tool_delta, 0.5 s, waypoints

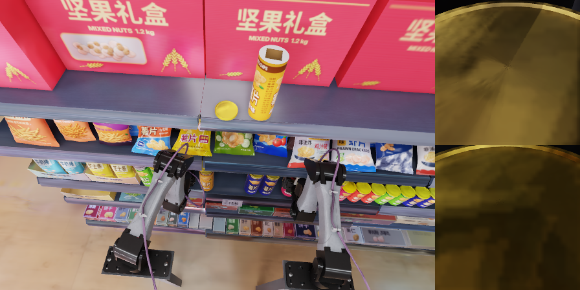R 399 1031 486, 23 48 85, 97 0 -26, 68. L -148 1034 524, -12 45 89, 99 1 14, 68. Camera 1173, 2 84 55, 100 -2 0

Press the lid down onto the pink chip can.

R497500496501496500514 L499499498500498500515
